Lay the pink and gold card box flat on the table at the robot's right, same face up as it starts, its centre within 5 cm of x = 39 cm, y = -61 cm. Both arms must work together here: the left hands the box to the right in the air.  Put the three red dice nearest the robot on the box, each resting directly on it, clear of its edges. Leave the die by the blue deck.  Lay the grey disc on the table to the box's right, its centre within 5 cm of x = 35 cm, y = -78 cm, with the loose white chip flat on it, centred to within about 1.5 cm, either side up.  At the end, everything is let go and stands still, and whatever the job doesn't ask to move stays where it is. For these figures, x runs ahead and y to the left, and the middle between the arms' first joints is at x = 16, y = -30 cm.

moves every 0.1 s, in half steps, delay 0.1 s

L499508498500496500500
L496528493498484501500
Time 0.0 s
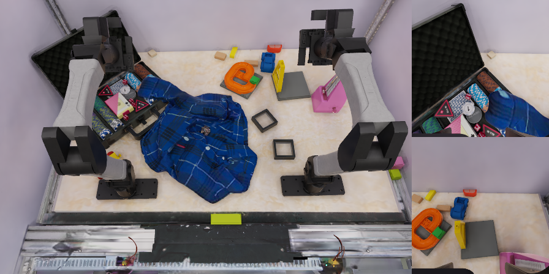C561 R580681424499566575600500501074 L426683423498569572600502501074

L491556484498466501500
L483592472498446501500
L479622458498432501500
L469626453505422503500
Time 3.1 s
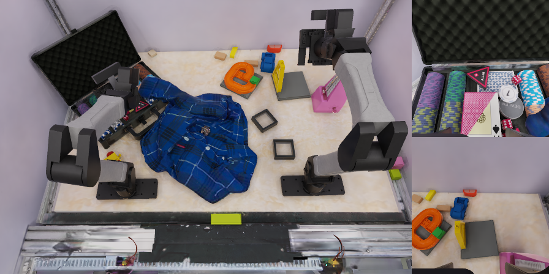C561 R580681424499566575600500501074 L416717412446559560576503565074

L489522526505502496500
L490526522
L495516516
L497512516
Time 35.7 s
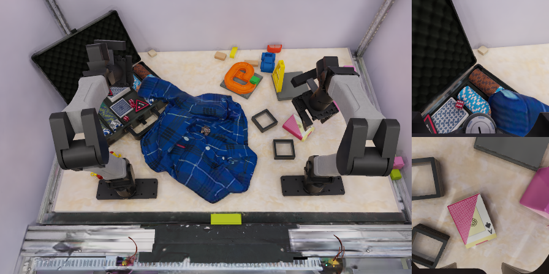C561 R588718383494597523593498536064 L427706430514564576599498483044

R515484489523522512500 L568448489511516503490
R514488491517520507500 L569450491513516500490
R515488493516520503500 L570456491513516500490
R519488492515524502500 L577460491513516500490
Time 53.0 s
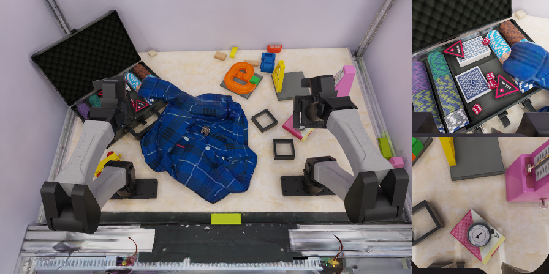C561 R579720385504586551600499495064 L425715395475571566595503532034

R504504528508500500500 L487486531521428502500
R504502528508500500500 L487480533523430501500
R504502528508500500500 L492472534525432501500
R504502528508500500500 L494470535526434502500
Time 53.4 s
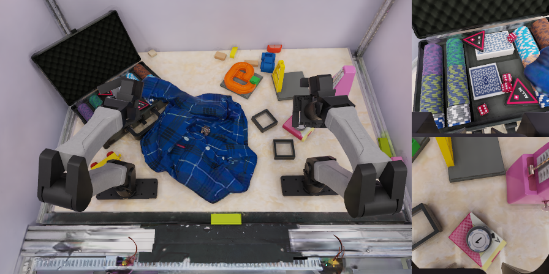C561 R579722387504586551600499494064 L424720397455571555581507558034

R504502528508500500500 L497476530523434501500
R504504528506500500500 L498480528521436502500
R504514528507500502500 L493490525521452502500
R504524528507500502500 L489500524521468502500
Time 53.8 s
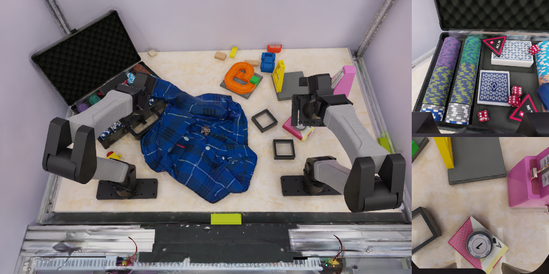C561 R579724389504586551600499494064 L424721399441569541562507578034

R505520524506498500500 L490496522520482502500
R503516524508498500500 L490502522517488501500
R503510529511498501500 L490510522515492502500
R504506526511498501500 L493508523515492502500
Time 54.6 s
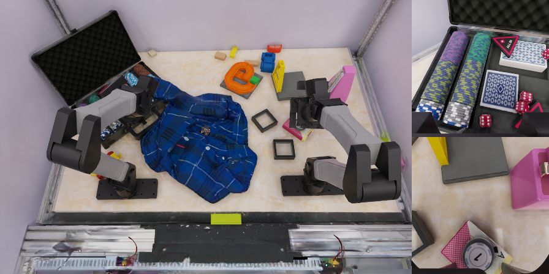C561 R580731391504586551600498494064 L423726399438568539558506582034

R502506520507498502500 L494502527515496502500
R502508520506500500500 L494504527515496502500
R502508518506498500500 L494504527513496502500
R502502518507498502500 L494502523511498503500
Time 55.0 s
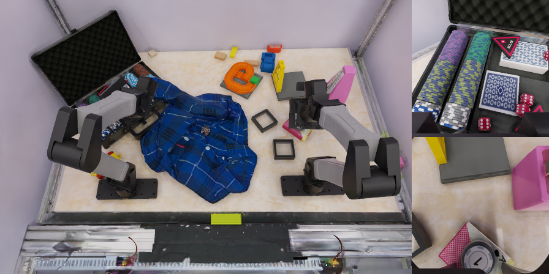C561 R580733392504586551600498494064 L422727400438567540557503582034

R503500516507498502500 L496500520509498501500
R502500514 L497496516509498501500
R504500511 L497496516509498501500
R503500510 L497496516509498501500
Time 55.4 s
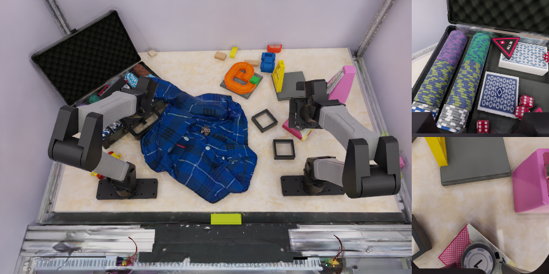C561 R580733393504585552600499494064 L422728401438567541557503582034

R503500510 L497496516509498501500
R502500508 L498494513507498502500
R502500506 L497494511505498503500
L499494509
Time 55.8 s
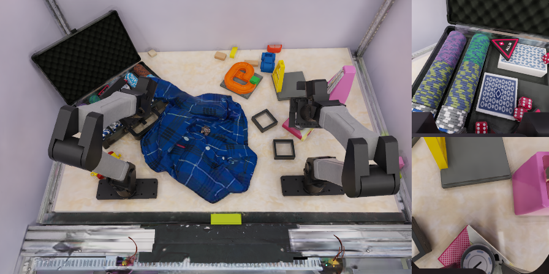C561 R580733394503584553600499495064 L422728402437566542556502583034

L498494507
L500494506
L502494506
L501496504
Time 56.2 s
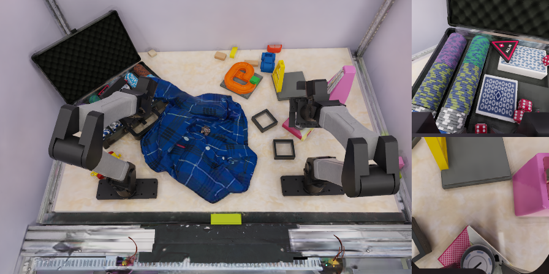C561 R580733394503584554600500495064 L421728402436565542556502583034

L501496504
L503496503
L503496503
L503496503
L503496503
L503496503
L503496503
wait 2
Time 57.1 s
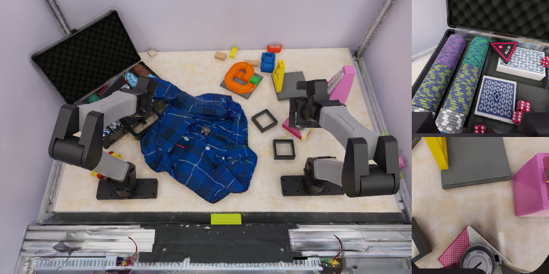C561 R580733394503584554600500495064 L421727403436565542556501583034

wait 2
R499498504
R496496508
R496494508500500500468 L499502498500500500467
R495494506500500500468 L499502498500500500467
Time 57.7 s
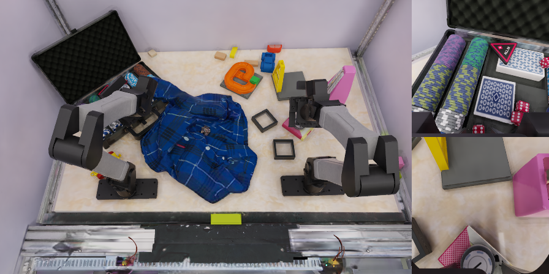C561 R580733395503584554600500495052 L422727403436565542556500583019

R495492504500500500480 L499500498500500500481
R496494501498500501488 L499502498500500500488
R496494501498500501488 L499502498500500500488
R496494501498500501488 L499502498500500500488
R496494501
R496494501
R496494501
R496494501
R496494501
R498470501 L498458501500514500490
R500448500 L499414504500528500490
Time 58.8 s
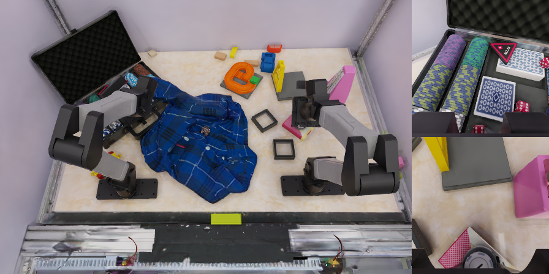C561 R580733395503584554600500495044 L421727403437565543556501583013

R506442498 L504388505499536498490
R510440499502502499490 L507380510497540499490
R510450497 L510406505492538500490
R514460490500508500490 L519434492486538502490
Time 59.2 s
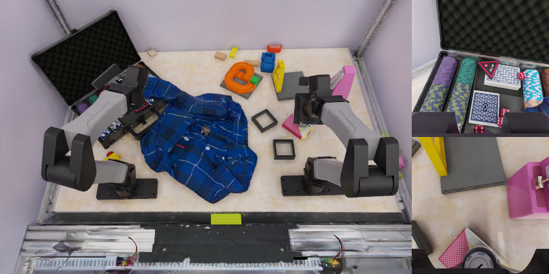C561 R581728395504584553600499493044 L422709406444562555567495574013

R520460490500514500490 L529448485484538503490
R541462483502524499490 L544454486488542502490
R556462477504532501490 L557456489492544500490
R568466470504538501490 L578468488494550500490
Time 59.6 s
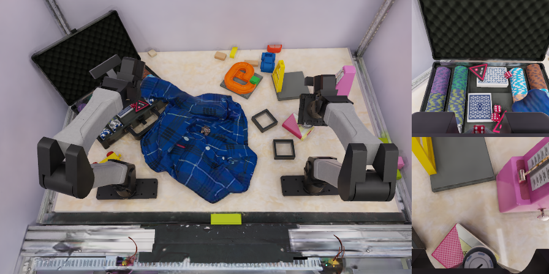C561 R587726392510585552599499483044 L426702405452563561578499563013

R571474465503540501490 L590478487494550500490
R553482469500530500490 L577484486494542500490
R551490469498526501490 L580486488496540499490
R551496469498526501490 L582486489497538499490
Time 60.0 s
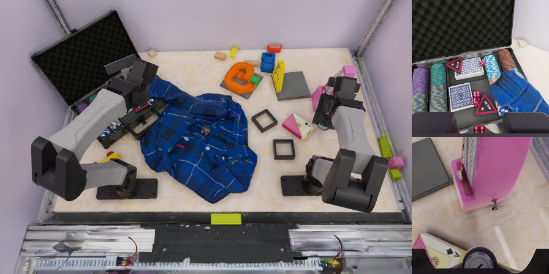C561 R599725388522584550592499462044 L438700404465564568589500545013

R552498471498526501490 L583488491497538499490
R556508477499526503490 L587490492497538499490
R560516484499524503490 L590492493496540499490
R560520490501524502490 L588492494497538499490
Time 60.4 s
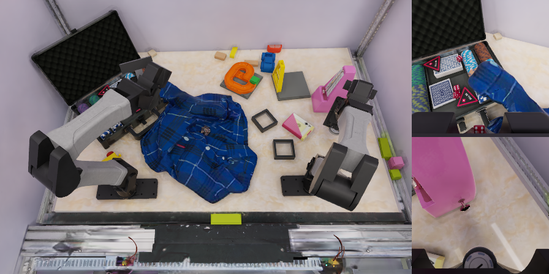C561 R610727383530585543583498445044 L451700402478565573596501528013

R554514500504518499490 L592490494499540498490
R547506510508514498490 L599488496501540496490
R542502514508512498490 L599486501501540496490
R531502513508508498490 L606482503502540493490
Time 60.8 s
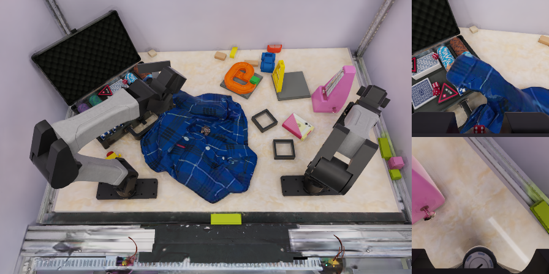C561 R618731381534586537576498435044 L463701400490566574599504510013

R521502514508506498490 L607482502502542493490
R514500512508502498490 L601482502504540492490
R508500512506500498490 L605482501504542492490
R505496509 L609482500502544493490
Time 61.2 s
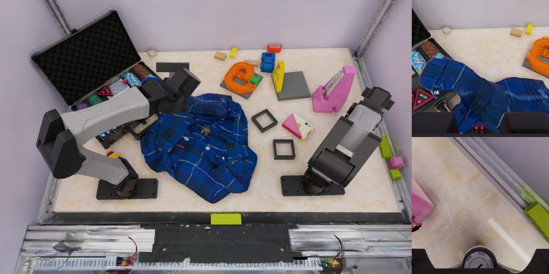C561 R620732381536586537574498433044 L475701399502566575600504493013

R503494510 L607480500502542493490
R502500508 L611480499501544491490
R502506508 L614482496503546491490
R502510506 L607482494503544491490
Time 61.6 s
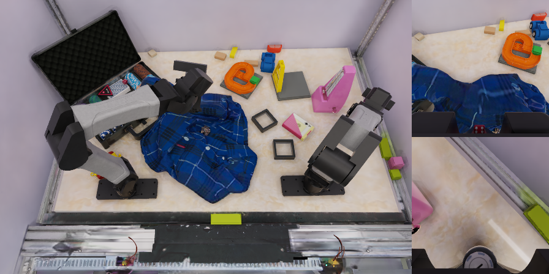C561 R621733382536585538574498432044 L488701399516567573597503476013

R502508508 L613482492502544493490
R503506510 L617480491502544493490
R504502511 L613480492504542492490
R503502510 L613482488503542491490
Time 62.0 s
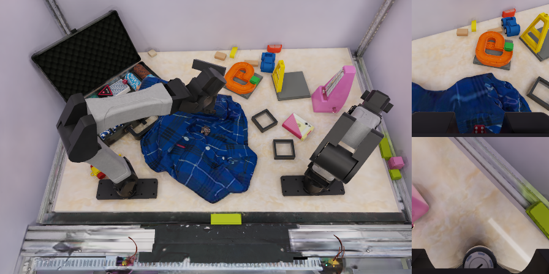C561 R621736381536586537574498432044 L502701397528567568591503459013

R503500510 L613484486502542493490
R503500510 L617482485502542493490
R503498510 L621482484502542493490
R502494508 L618484482502542493490
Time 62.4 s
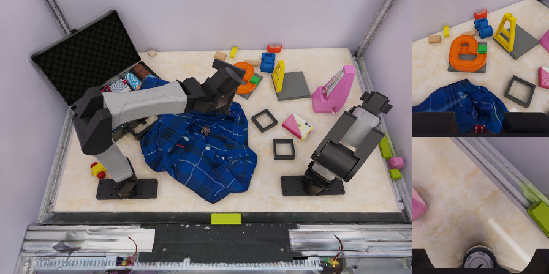C561 R621737381536585538574498433044 L516701396539568562584502445013

R500492508 L614486483502542493490
R500492508 L616488481502542493490
R500492508 L615488479502542493490
R500492508 L612488478502542493490
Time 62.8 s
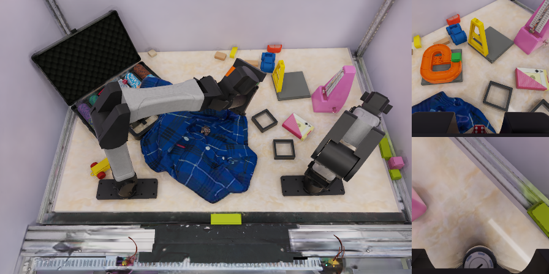C561 R621737382536585538574499433044 L530701395548568556575502433013

R500492506 L614488475502542493490
R502494506 L614488475503542495490
R502494506 L613490473503542495490
R504494505 L610494470501542496490
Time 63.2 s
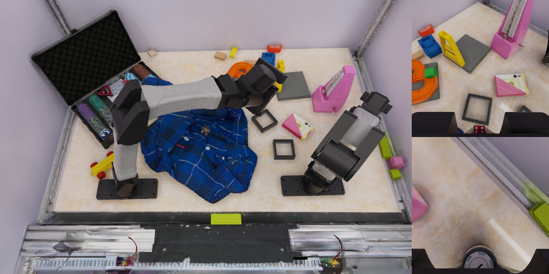C561 R621737382535585538574499433044 L546701393558566548563500423013

R504494505 L606498469501544497490
R504494505 L601502469500544500490
R504494505 L597512470499544504490
R504494505 L593524469500544506490
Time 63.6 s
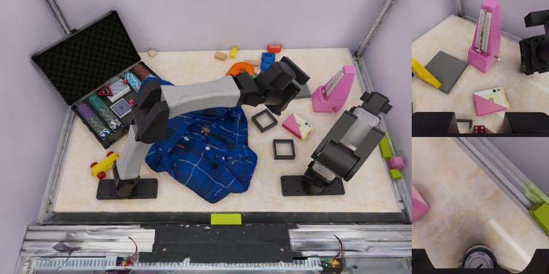C561 R621737382535585538574499433044 L562699392567563538550499413013

R503494503 L574530469498538507490
R503494503 L563550474499530509490
R503494503 L560564484499520509490
R503496503 L557564489498516507490
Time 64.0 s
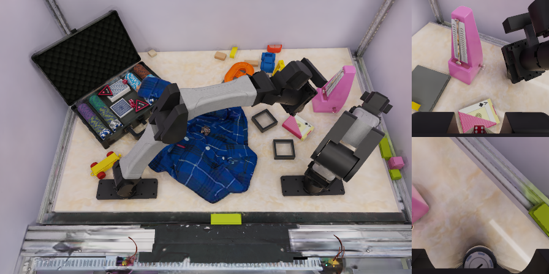C561 R621737382536585539574499433044 L574703391571563531540499408013

R503496503 L552576492498514507490
R503496501 L543584491498512507490
L540580494500512506490
L533560492499510504490
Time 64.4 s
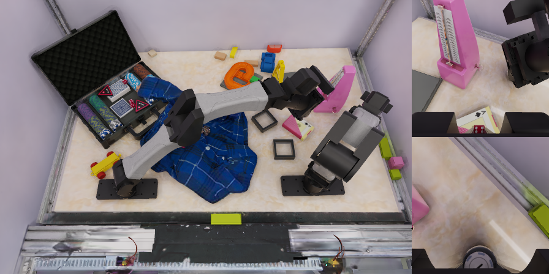C561 R621736382536585539574499433044 L580715393569566529539500408013

L531548491500510500490
L524538488501510497490
L523530487501510497490
L524536488501510496490
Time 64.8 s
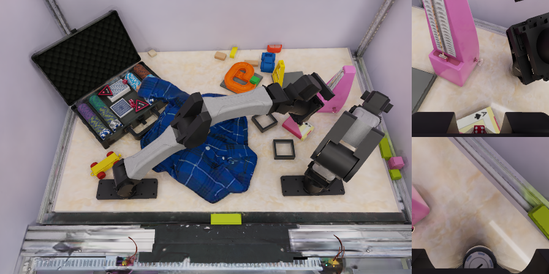C561 R621736382536585539574499433044 L582720394569566529539500408013

L521546487502510499490
L519550486500510500490
L516554485501510502490
L514550485501510502490
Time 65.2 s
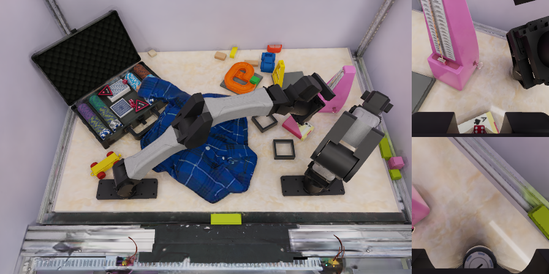C561 R621736382536584539574499433044 L584722394570565529539500408013

L512550484501510502490
L512550484499510503490
L512552484499510503490
L512546486501510502490
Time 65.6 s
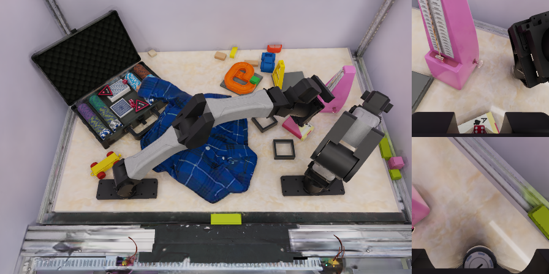C561 R621736382536584539574499433044 L584724394570565529539500408013

L512540484501510502490
L510536484501510502490
L510534484501510502490
L509534482499510503490
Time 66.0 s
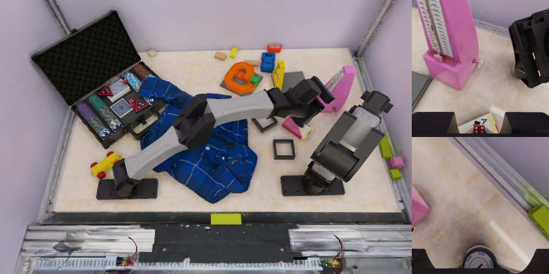C561 R621736382536584539574499433044 L585725394570565530539500408013

L507536483499510504490
L505534484499510504490
L504524486499508503490
L504506492
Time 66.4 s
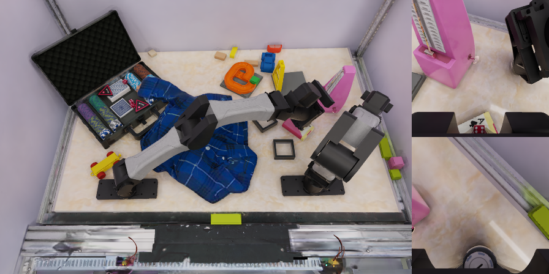C561 R621736382536584539574499433044 L585730392570567526535500406013

L504494499
L501492502
L499494503
L499494503
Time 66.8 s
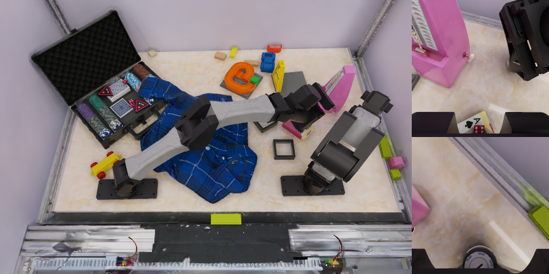C561 R621736382536584539574499433044 L586731392571566525534500406013

L499492503
L499492503
L499492503
L499492503
L499492503
L499492503
L499492503
L499492503
L499494503
L499494503
L499492503
L499492503
R500506500 L499498503
R500512500 L499504503
R500512500500502500520 L499504503502498499515
R501510502500502500520 L499504503502498499515
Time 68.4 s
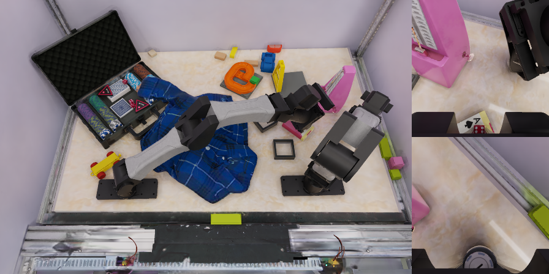C561 R621736382536585539574499433047 L586731392571566525534499406013

R500510500500502500517 L499504503500498500515
R502510499
R502512499 L503494501
R502510499 L503496501
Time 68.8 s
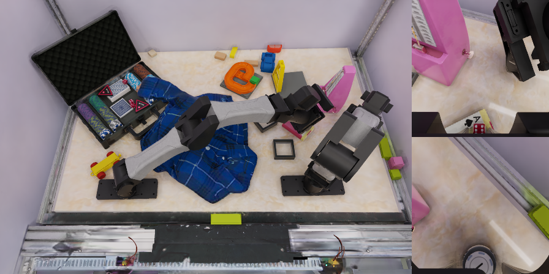C561 R621736382536585539574499433064 L585732392570567525534499406027

R500512500 L503496501
R498472494 L496462499
R497432490 L491428497
R491400471498494501500 L474408491499494498500
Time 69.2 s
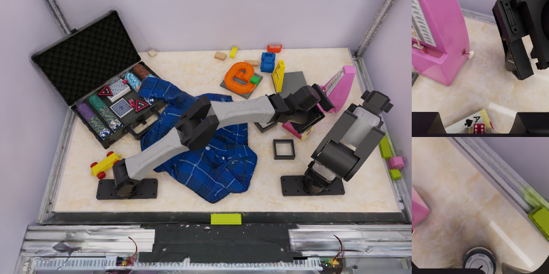C561 R621735382536585539574499433064 L585732392570567525534500406027

R487380458500488500500 L460388485501490497500
R476404443495484504500 L443384480501484496500
R462440432488480510500 L427400474501478497500
R453468437486478515500 L430434471498478501500
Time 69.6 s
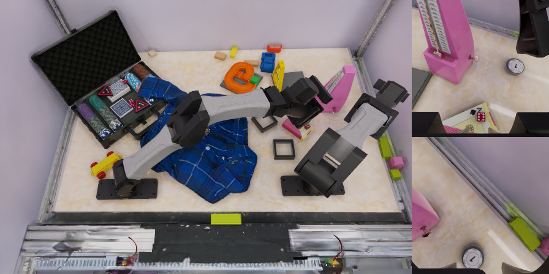C561 R624716379540580545576498435064 L577716390569566529539499408027

R457480448488482514500 L431456473498476501500
R466478464491484511500 L430466476498476501500
R473478475495486506500 L425468481498476501500
R480482481497490505500 L424458492501472497500
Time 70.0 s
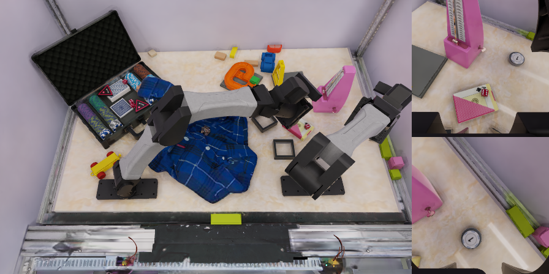C561 R620714373534584543580499440064 L565712386563569534548499412027

R483486486497494503500 L422452499502468493500
R487488491499494503500 L421454503502464493500
R491486492 L421464510500464494500
R492486494 L420472519501462496500
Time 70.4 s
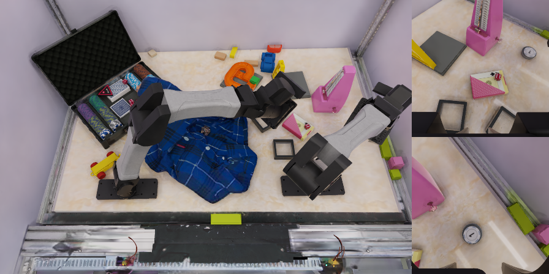C561 R619714372532584543581499441064 L552707385558569543561499420027

R492486494 L415484522499462498500
R494488495 L410488526499462498500
R494494495 L403490532497460499500
R497500497 L404490536498460501500
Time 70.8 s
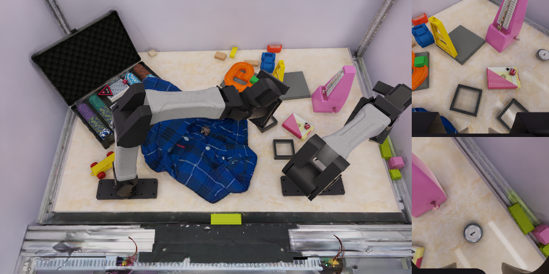C561 R618712372532584544582499442064 L539705386552568551572497431027

L404490536498460501500
L399494531499460503500
L396500528497462505500
L391502527496462508500
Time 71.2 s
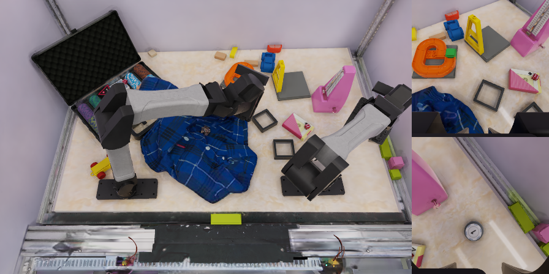C561 R618712372531584544582500443064 L527703391544567560583495444027

L393502527496462508500
L394504522496462508500
L391504521494462508500
L391504519494462508500
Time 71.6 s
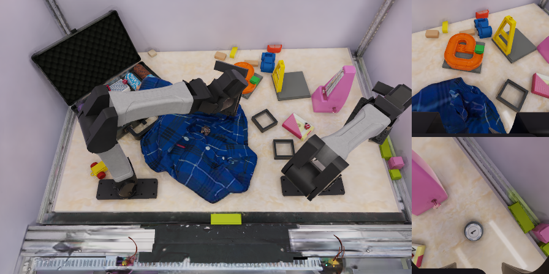C561 R618712372531584544582500443064 L513702395533568565591494459027

L389504520494462508500
L386506518494462508500
L386508517494462508500
L392508515494464508500
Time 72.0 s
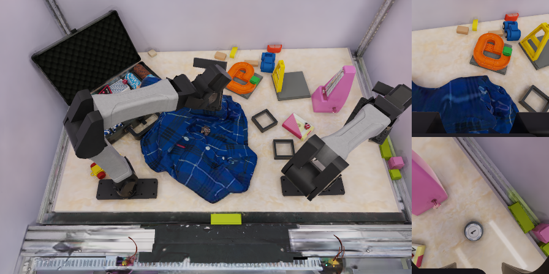C561 R618712372531584544582500443064 L498701399521569569597494476027

L392508515492466509500
L393506514492466509500
L395506512493466511500
L394508510493466511500
